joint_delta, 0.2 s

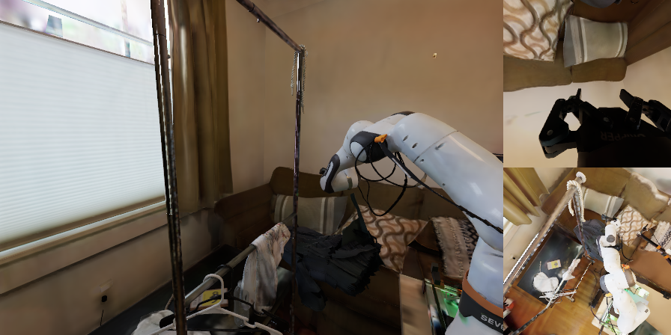R joints -23 51 -34 -94 18 196 26, 528 -694 539, 36 -81 -47, 93 31 18, 85. Camera 226 615 817, 56 -81 -17, -82 -57 0

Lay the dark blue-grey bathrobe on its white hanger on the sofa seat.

R499495502496499501499500
